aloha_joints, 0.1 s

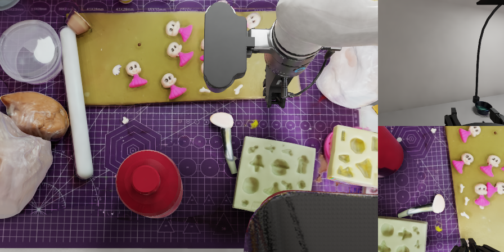R joints 69 113 -128 -62 -122 -85 153, 315 -33 39, -1 -1 -100, 100 -1 -1, 7. L joints 10 -123 55 105 103 60 -119, 425 316 236, 93 -26 -26, -27 -96 2, 62. Camera 109 83 753, 20 1 -98, 3 -100 0
[0.175, -2.147, 0.968, 1.834, 1.805, 1.053, -2.080, 1.00, 1.211, 1.976, -2.229, -1.079, -2.129, -1.491, 2.666, 0.11]

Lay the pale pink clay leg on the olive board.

[0.175, -2.147, 0.968, 1.834, 1.805, 1.053, -2.080, 1.00, 1.225, 2.001, -2.231, -1.004, -2.128, -1.452, 2.626, 0.00]
